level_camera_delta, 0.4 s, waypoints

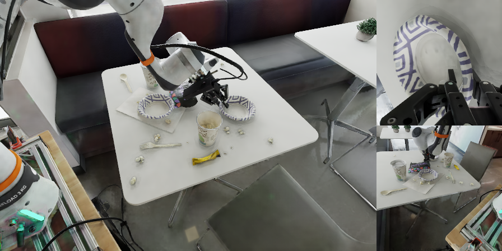R 160 603 646, 62 76 -20, -71 65 25, 22. Camera 624, 1 75 66, 100 -1 0

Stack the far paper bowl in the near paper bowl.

R501504498500499502499
